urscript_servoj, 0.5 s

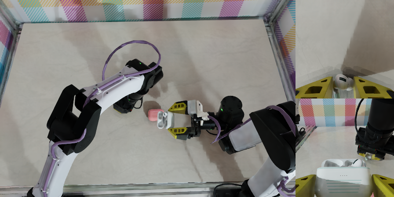R joints 15 105 19 75 -70 -9, 243 -78 107, 9 99 -7, 100 -9 0, 60. L joints -40 134 105 -73 -23 -105, 345 96 18, 10 42 -90, 89 -44 -11, 22. Camera -6 2 812, 42 -1 -91, -3 -100 -1
servoj([0.2598, 1.8329, 0.3246, 1.3144, -1.2183, -0.1622]) # right
rq_move(91) # right
servoj([-0.7060, 2.3445, 1.8400, -1.2807, -0.4008, -1.8338]) # left
rq_move(195) # left

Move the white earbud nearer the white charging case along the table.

rq_move(203) # right
servoj([-0.7103, 2.3181, 1.7861, -1.2076, -0.4973, -1.8955]) # left
rq_move(214) # left
